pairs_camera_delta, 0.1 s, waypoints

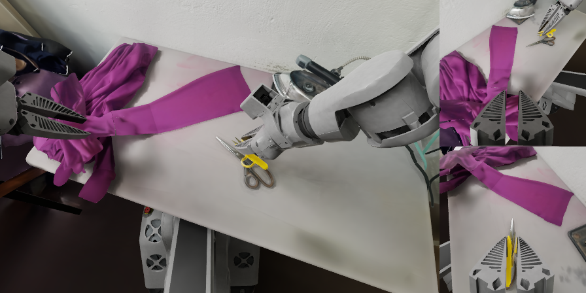R 62 -10 513, -34 12 93, 63 -71 32, 26. L -326 -46 430, 36 19 91, 44 83 -35, 35. Base. Camera 552, 2 -39 -92

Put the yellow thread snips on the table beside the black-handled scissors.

R: position x=-32 y=-5 z=+4 rotation rx=+0.4 ry=+0.8 rz=+2.6 grip=-26 | L: position x=+1 y=+1 z=+0 rotation rx=+0.1 ry=+0.1 rz=+0.1 grip=+1 | base forward=+0 left=+0 turn_left=-0.1
